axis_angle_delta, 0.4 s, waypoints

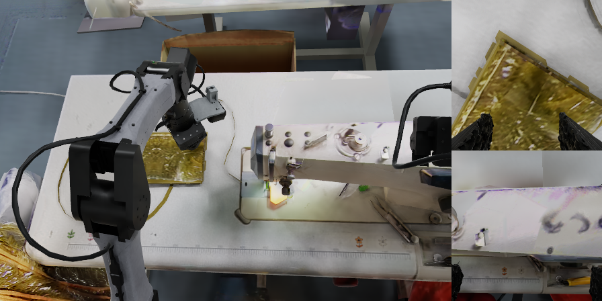R 272 -278 314, 45 -1 -89, -3 -100 -1, 94. L 406 174 65, 1 -1 -100, -83 -55 -1, 49. Camera 0 -6 864, 42 10 -90, 5 -99 -9

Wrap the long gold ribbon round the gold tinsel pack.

right position: 0.0 0.0 0.0
left position: 2.5 -4.3 0.9; rotation: -0.04 -0.06 1.00 34.4; gripper: 4.2
